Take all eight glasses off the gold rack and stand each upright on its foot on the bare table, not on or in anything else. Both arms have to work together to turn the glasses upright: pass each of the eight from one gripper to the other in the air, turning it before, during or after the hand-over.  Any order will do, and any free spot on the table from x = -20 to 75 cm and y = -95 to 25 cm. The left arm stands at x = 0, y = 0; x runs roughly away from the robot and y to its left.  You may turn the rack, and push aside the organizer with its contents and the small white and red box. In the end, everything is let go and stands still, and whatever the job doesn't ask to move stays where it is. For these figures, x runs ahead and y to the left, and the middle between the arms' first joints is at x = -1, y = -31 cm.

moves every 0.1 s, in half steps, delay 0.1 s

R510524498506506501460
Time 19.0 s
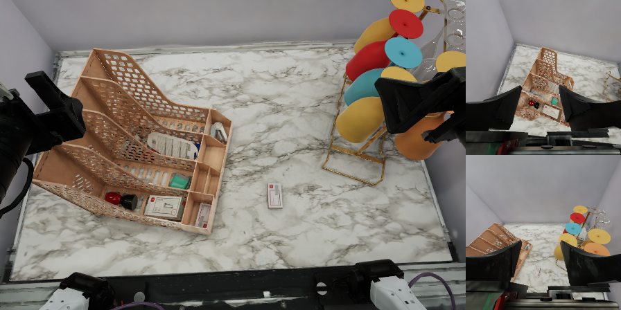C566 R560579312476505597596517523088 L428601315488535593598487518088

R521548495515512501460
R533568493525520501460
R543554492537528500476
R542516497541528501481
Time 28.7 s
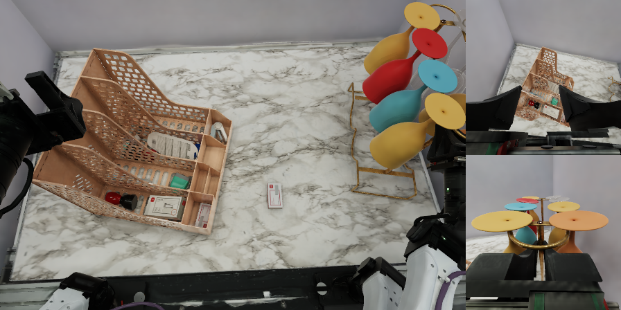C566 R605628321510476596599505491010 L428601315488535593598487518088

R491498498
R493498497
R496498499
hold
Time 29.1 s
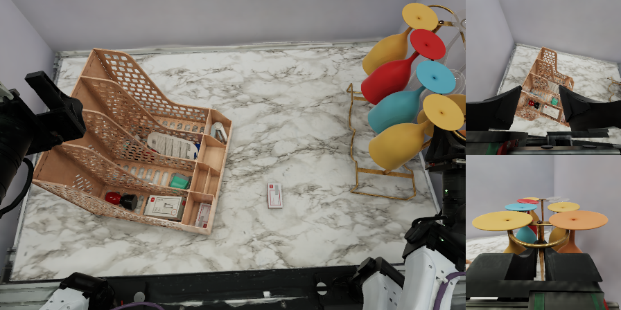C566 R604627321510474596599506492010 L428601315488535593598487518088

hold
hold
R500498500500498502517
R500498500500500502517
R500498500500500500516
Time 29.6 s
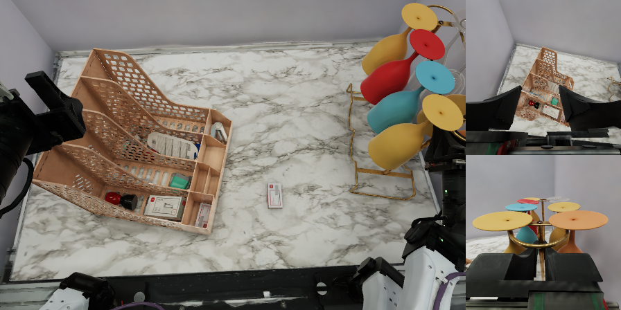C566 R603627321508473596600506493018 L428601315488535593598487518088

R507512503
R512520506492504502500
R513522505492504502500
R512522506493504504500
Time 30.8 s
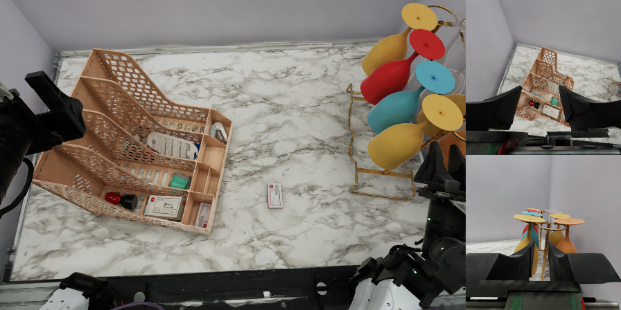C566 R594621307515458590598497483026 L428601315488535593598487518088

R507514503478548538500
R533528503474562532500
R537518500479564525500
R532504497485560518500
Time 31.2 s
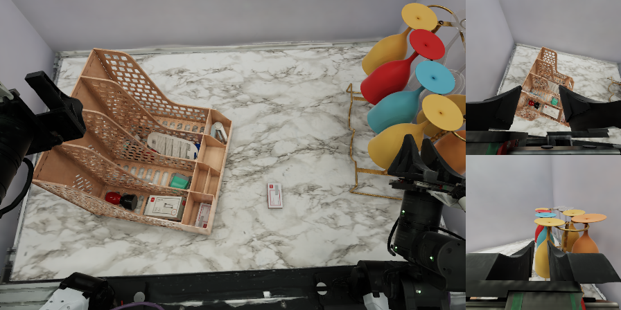C566 R584620310524467591597512479026 L428601315488535593598487518088

R535486490495556515500
R539468481507548513500
R533458480511538514500
R521456485513528513500
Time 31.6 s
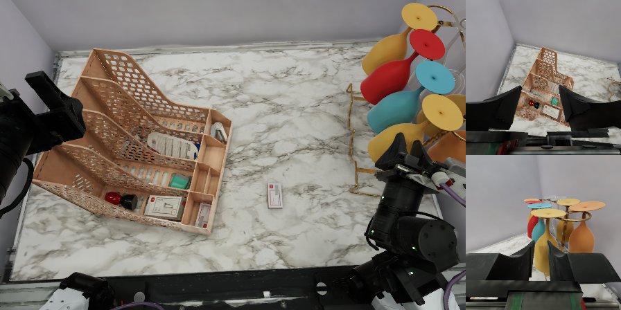C566 R584624312542477588591512459026 L428601315488535593598487518088

R510460492511522512500
R502466498508518510500
R498470500508518510500
R501472496508514508500
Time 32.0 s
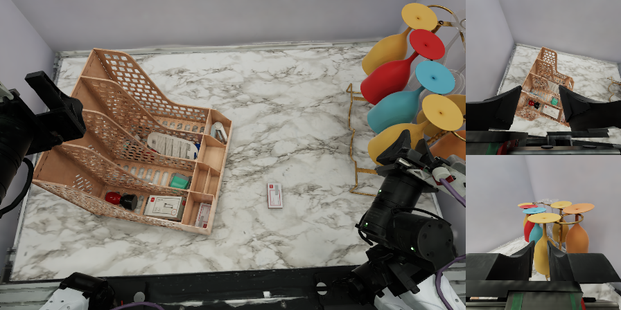C566 R584621312551477583586516451026 L428601315488535593598487518088

R505472493508510508500
R510472490510506508500
R506474490510502506500
R503480493507500505500
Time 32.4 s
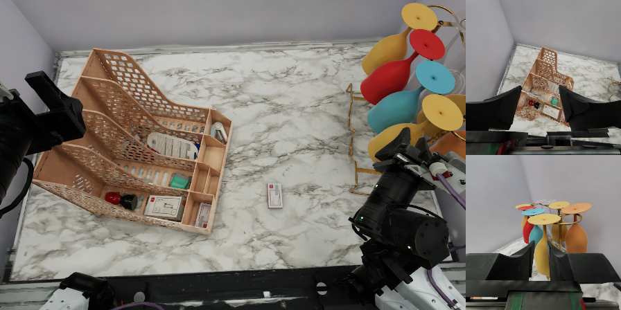C566 R584620312556477580583518447026 L428601315488535593598487518088

R501482496505500503500
R501484496
R500490498
hold
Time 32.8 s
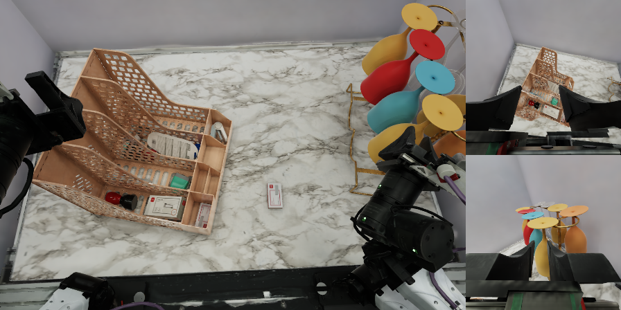C566 R585618311557476579582521447026 L428601315488535593598487518088

hold
R497502503
R497502503
R498504502
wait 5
R507506515495506497500
R516508525493514495500
R514506526493512495500
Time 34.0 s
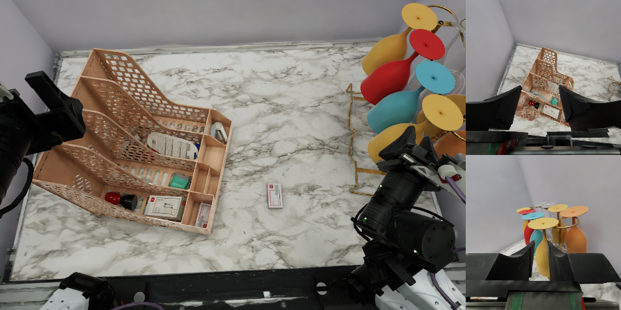C566 R585618312557477579582520446026 L428601315488535593598487518088

R516502525497514497500
R518492516502510500500
R521484514504512501500
R518484508504510501500
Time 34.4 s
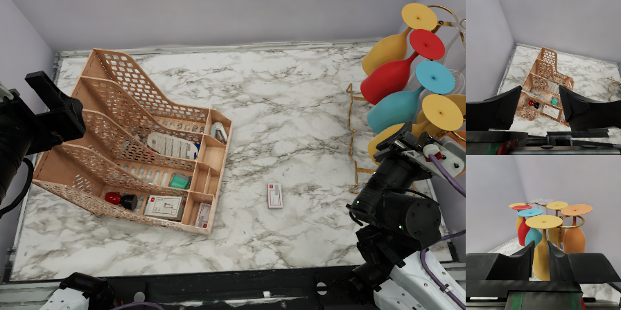C566 R587621316562480576578512439026 L428601315488535593598487518088

R514484509507506503500
R514486509504506501500
R517486511504508501500
R515486513504508501500
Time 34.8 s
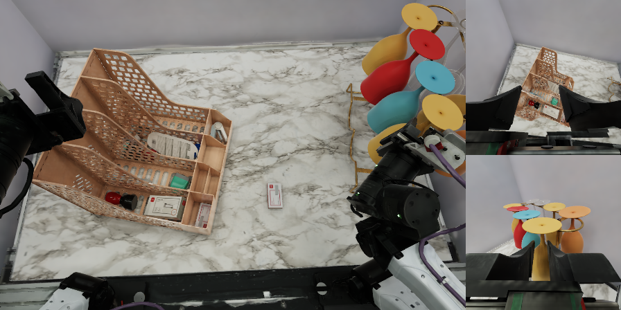C566 R589621318566481573575511435026 L428601315488535593598487518088

R511488512504506501500
R510488506506504501500
R506484501509502502500
R505482497511502502500
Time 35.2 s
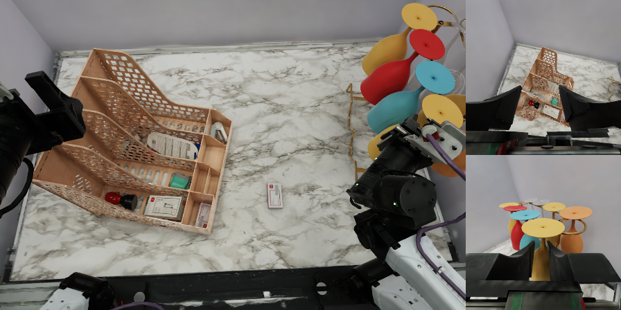C566 R591622320568482571573508433026 L428601315488535593598487518088

R505482497509500502500
R505484497509500502500
R503488497507500503500
R500490500
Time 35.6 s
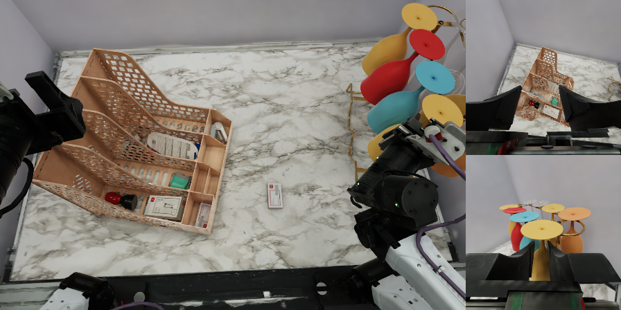C566 R591621320568481570573510432026 L428601315488535593598487518088

R498492500
R498494500
hold
hold
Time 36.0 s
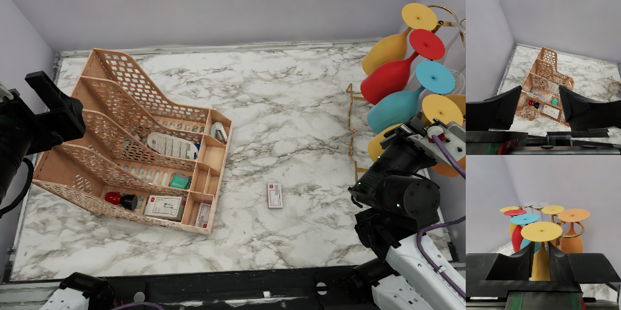C566 R591620320568480570573512432026 L428601315488535593598487518088

hold
R500502500500500500474 L503498497508496498500
R500502500500500500474 L509494494518492496500
R500502500500500500483 L514490491529486493500
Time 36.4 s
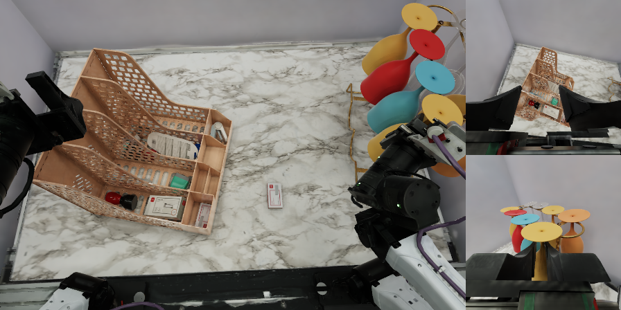C566 R591620320568480570573512433014 L428602315487535593598488518088

R500502500498500500491 L513478487543478490500
R490498502500496500491 L510462488552474486500
R481494506500494500491 L504456491558470483500
R473490508500490500491 L500450492561468480500
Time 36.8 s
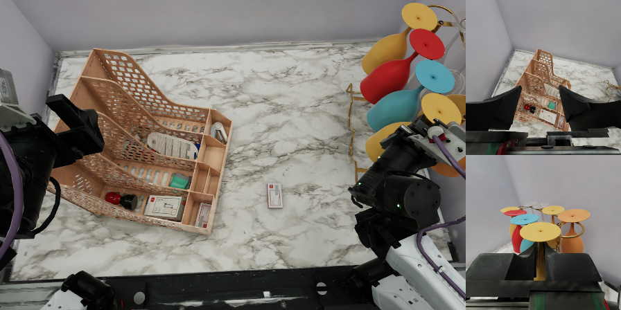C566 R591620320568480570573512433010 L433603312486521597597484517088

R467484507502488502491 L502452491561470480500
R464480506505486503491 L503454487561474478500
R462482506505486503491 L502446483560478476500
R448482505505480503491 L503442479559486472500
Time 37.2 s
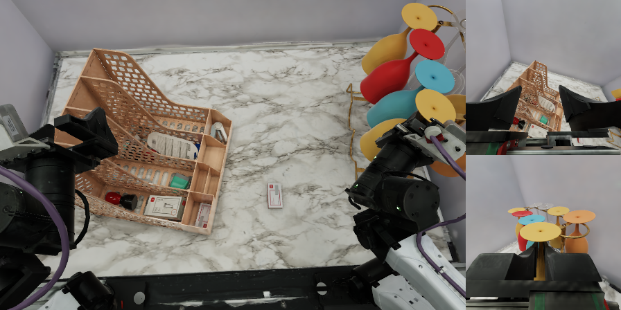C566 R587617321564479574577514437010 L438601311480496598594473518088

R434478507505476503491 L507442476559494470500
R420472510509470512491 L513444475554504467500
R416466510513470524491 L517448476549512464500
R419466514514472534491 L524450478543520462500
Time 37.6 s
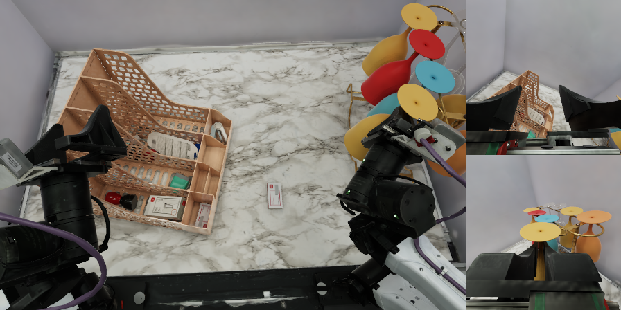C566 R577614322554478581584518449010 L441597308477475594590458511088

R421474515513474540491 L535460484537528463500
R424482517510476543491 L551472491529536467500
R426486517508478545491 L562478494524542468500
R424486517506478546491 L571484498517546467500
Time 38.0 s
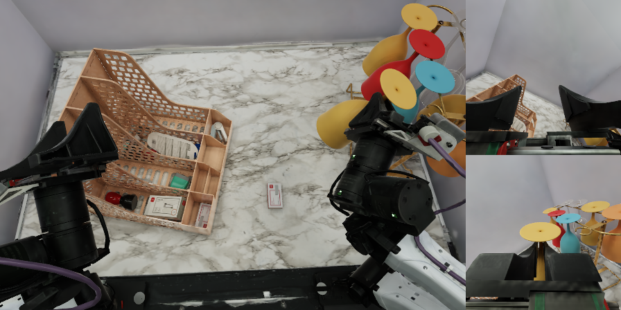C566 R564607324544479587586538466010 L443592306479464591579439495088

R423484515507478548491 L576490500513548468500
R423484515505478548491 L578494501507550468500
R423486515505478548491 L580498503501550469500
R423488515503478549491 L580500503495550470500
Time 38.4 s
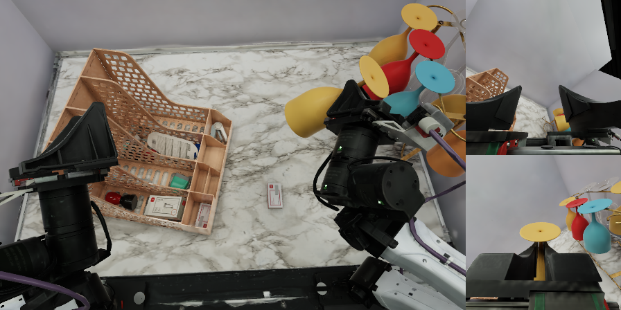C566 R552602327536483592580557479010 L449589305487461591563426477088

R423484513503478551491 L578494499491550469500
R421484514501478551491 L575490498487550468500
R419484514501478551491 L573492496482550467500
R417484514499478551491 L571498496477548468500
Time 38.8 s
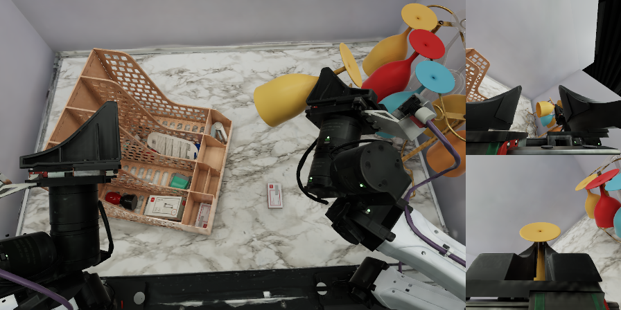C566 R541598330529487595565575490010 L456587305497464593544416469088

R415484515499476551491 L571504496473546469500
R413482513499476551491 L569508497469544470500
R413482513499474549491 L569512495465542473500
R410482512497476550491 L567516495463540473500
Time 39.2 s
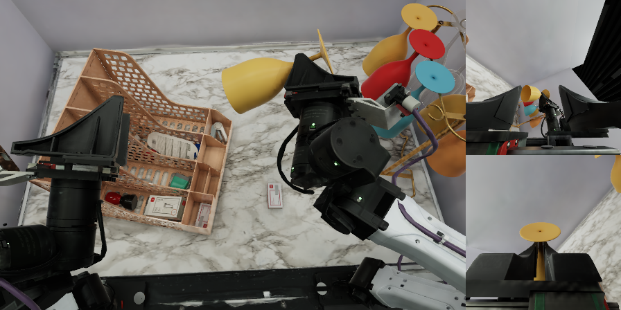C566 R529593333521492597545589498010 L463585304508473596522407471088

R410480512495476550491 L564516494461540472500
R412480511495476550491 L561516499461536474500
R418482510492478549491 L556516504462532478500
R442492505494484536491 L544518505470524486500
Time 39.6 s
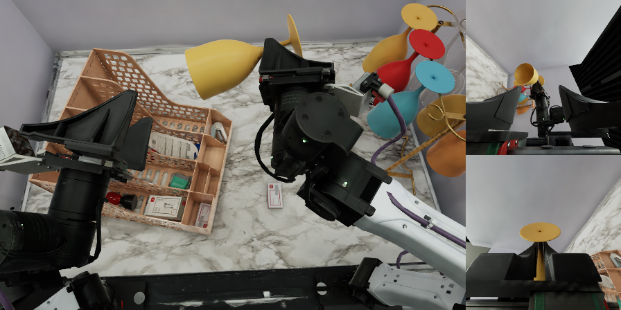C566 R517588335511496599522597502010 L470584304520485597504401484088

R453496502494488530491 L539516518477520491500
R463498498495490524491 L529514528484514493500
R465494500495492522491 L524502536488510494500
R473494498495494515491 L521498522493510495500
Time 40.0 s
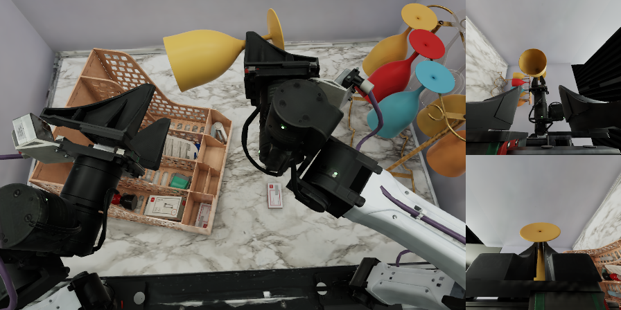C566 R510587337505499600508600501010 L474586307526494596498400494088

R483498498496498509491 L520492516497510497500
R493502495 L513488511499508496500
R495502495 L508486517499504496500
R495502495 L507480515501504496500
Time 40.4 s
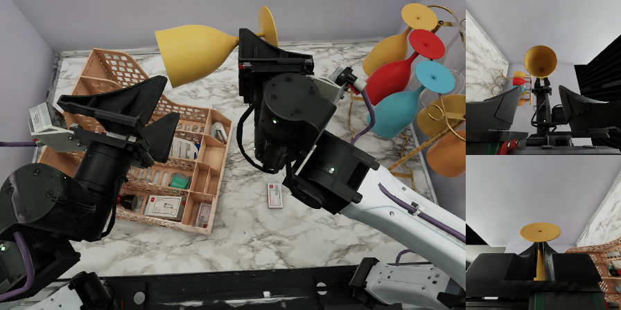C566 R508586337503501600503600499010 L477588311528497596498400497088

R495502497 L510482516
R497500497 L508482517503504495500
R502500500 L505478513503504495500
R504500499 L504474507505504493500
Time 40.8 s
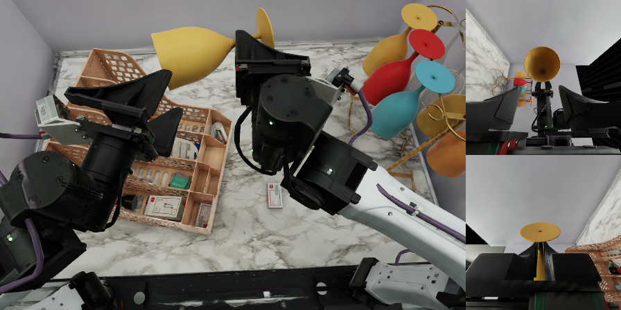C566 R506587336502501600502600499010 L478589314528499596499400499088

R506500501 L502470502505504493500
R506500501 L502472500505504493500
R504500501 L497468497507502492500
L498470498505502493500
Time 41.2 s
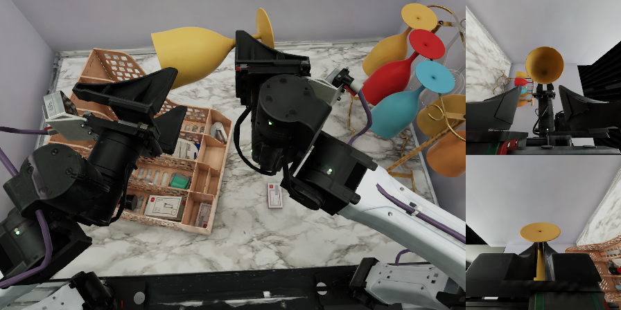C566 R507587336502501600502600499010 L479590315529500596500400500088

L498472498505502493500
L498474498505502495500
L500486500
hold
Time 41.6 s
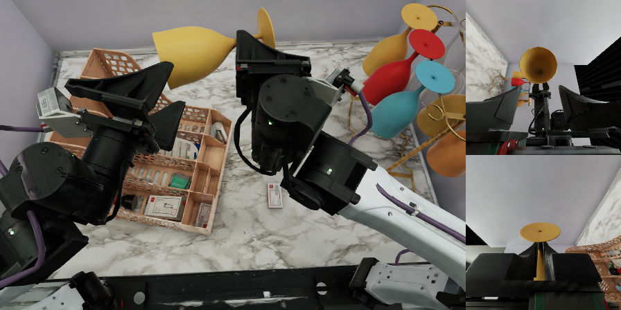C566 R507587336503501600502600499010 L479587315529497596497400498088

hold
hold
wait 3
L495504524498496502500
L493506543497492503500
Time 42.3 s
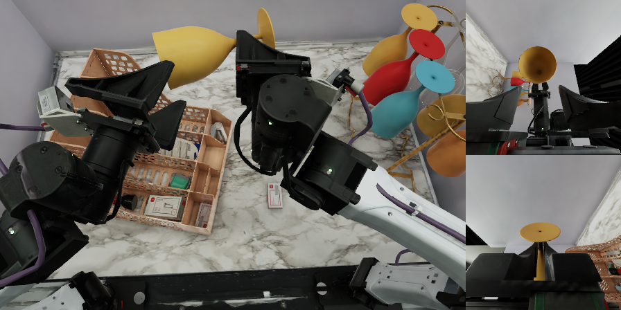C566 R507587336503501600502600499010 L479586315530497595497400497088

L493506543497492503500
L500506539497494503500
L509510533
L507504531497498503500
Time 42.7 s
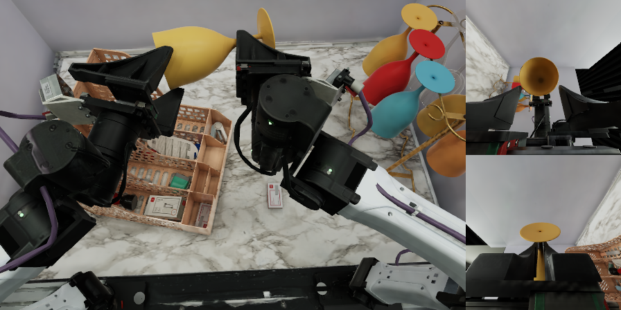C566 R507587336503501600502600499010 L478588322525499597499400499088

L502496520
L503494516500498500500
L503498514
L502500518498496500500
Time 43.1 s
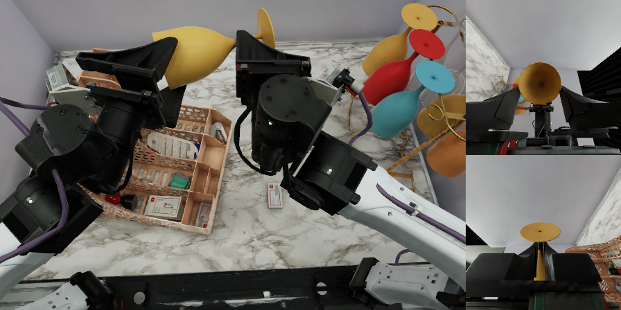C566 R507587336503501600502600499010 L479588326524500597500400500088

L502500520
L504500518498496502500
L502502518
L499502513
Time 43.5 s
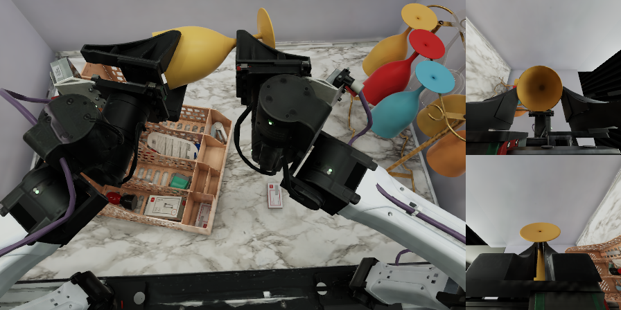C566 R507586336503501600502600499010 L480588329523501597500400501088

L497502507
hold
hold
hold
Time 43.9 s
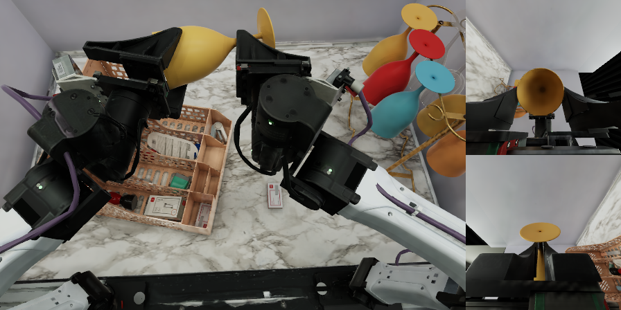C566 R507586336503501600502600499010 L480588330523501597500400501088

L498500500500498500460
L498500500500498500460
L498500500500498500460
L498500500500498500460
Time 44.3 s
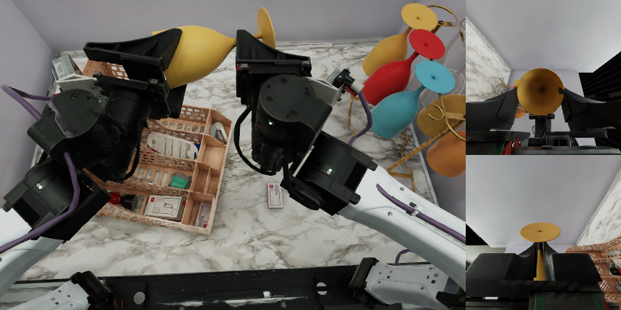C566 R507586336503501600502600499010 L480588330523501597500400501084

L500500500500498500460
R500500500500500500520
R500500500500500500520
R500500500500500500518
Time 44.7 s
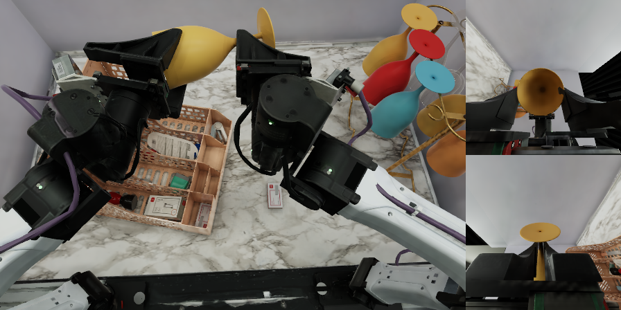C566 R507586336503501600502600499019 L480588330522501597500400501084

hold
hold
hold
hold
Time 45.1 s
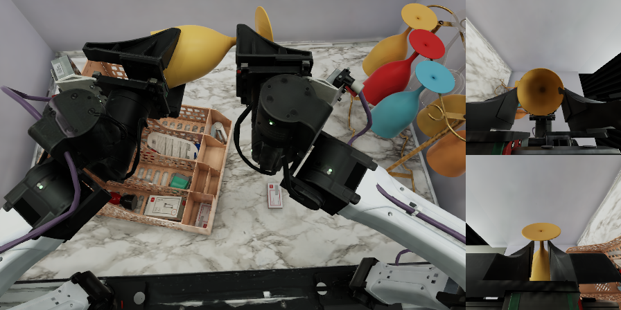C566 R507586336503501600501600499028 L479588330521501598501400501084

R500504473
R498504447
R506506419501502496500
R522510407500506492500
R534512421499512488500
R558520458501522475500 L510512508498504511490
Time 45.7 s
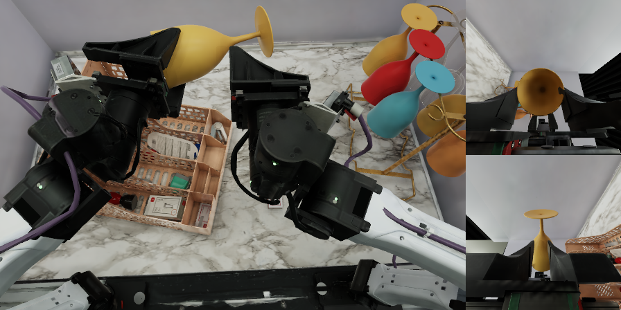C566 R505586324499500600501600500028 L479588330521501598500400501084

R574534490500530461500 L520524514497508521490
R587550511496534448500 L534540525495512534490
R591546514496534444500 L548558530496516546490
R596542517493536442500 L551568534495520552490
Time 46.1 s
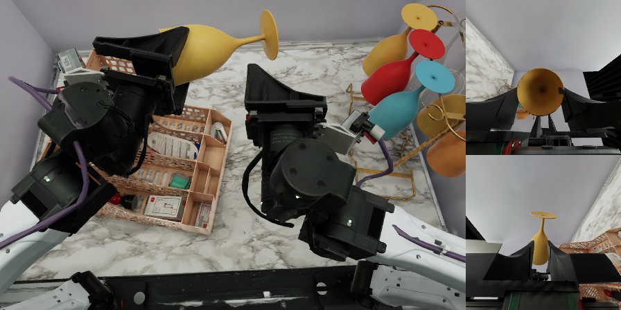C566 R513589320508499600514599500028 L483590333523503597509400501084

R598540515491536443500 L551572534496522556490
R595542514489534443500 L548568532499524558490
R593546514487534441500 L548564530500524557490
R593548512485532442500 L548562530500526557490
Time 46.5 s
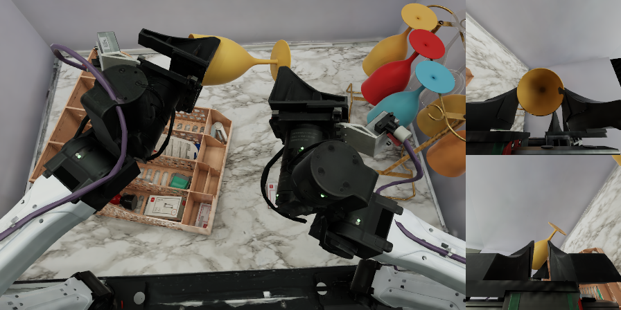C566 R525593322523497597535593494028 L491600339530512595533406502084

R591544513483532442500 L546564533500526557490
R589544511481532443500 L544564533502528557490
R589542511479532443500 L544566531502528557490
R589544511477532444500 L541566530504530556490
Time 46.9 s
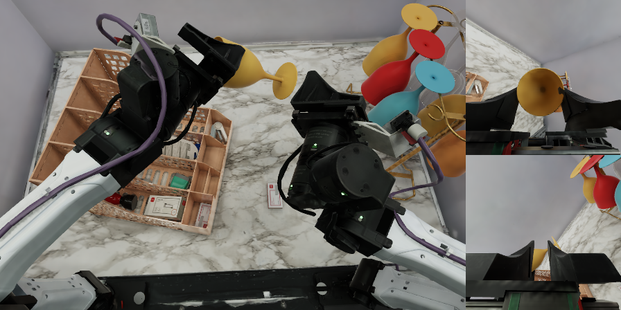C566 R538598325537496593554582482028 L498609344537520591556417496084

R590544509476532446500 L543564529504530556490
R590542509474532446500 L541562528506532554490
R588542507472530449500 L541562528506532554490
R586542508470530449500 L541564528508534554490
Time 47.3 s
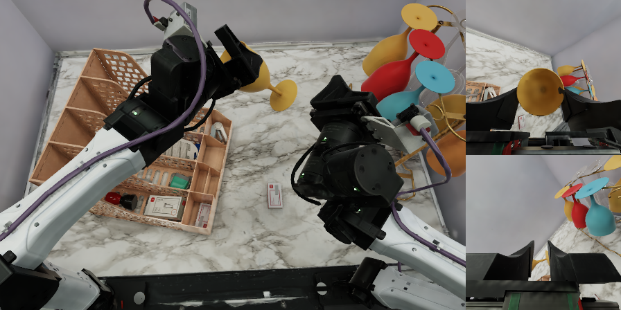C566 R550603327550494586566567466028 L506618350542528586574434485084

R585544506468530450500 L541564528508534554490
R585544506466530450500 L541564528507536552490
R583544506464530451500 L541564526509536551490
R580546509462530451500 L540564524509536551490
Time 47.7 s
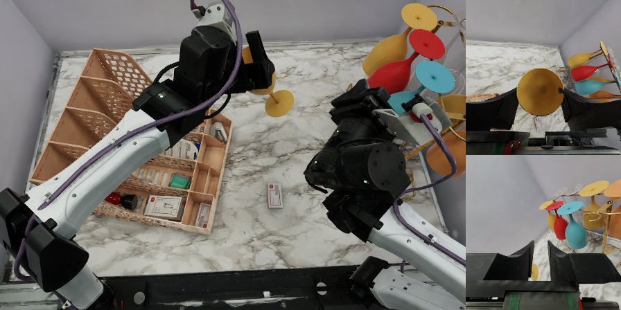C566 R563607328562493578571549449028 L513626356547536581584454471084

R578548511460528451500 L540564522509538551490
R577550516459528456500 L542564521509538551490
R578548518460528460500 L542564521509540549490
R569546524464526467500 L541574519509540549490
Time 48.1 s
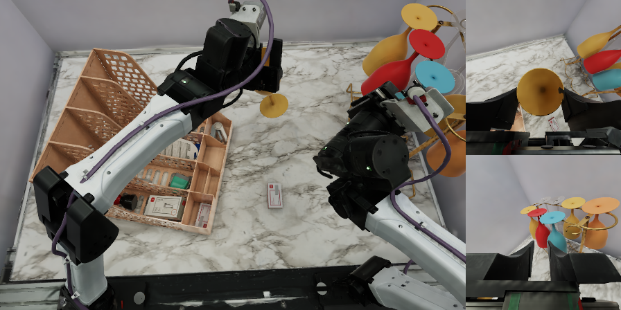C566 R576613330573492567567527431028 L519634362550542575586476456084

R562548529467522472500 L541582519508540547490
R538536522475512481500 L531592510506532538490
R520522514482504485500 L525590501502526528490
R504510507490498490500 L517578494500518518490
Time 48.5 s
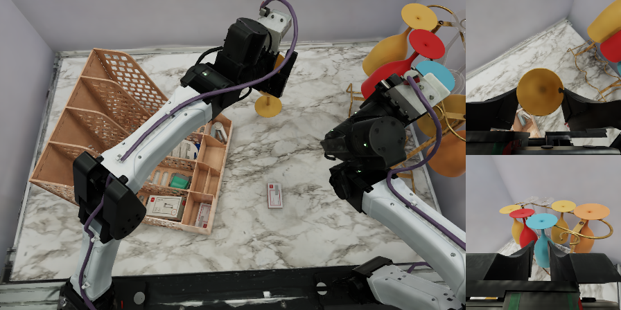C566 R585618333582493558558513419028 L524645367552549570582495443084

R501508506490496490500 L517558494500514510490
R500508508492496492500 L515556495501510506490
R500508508492496492500 L515554495498508502490
R499508506492496492500 L515550493498508500490
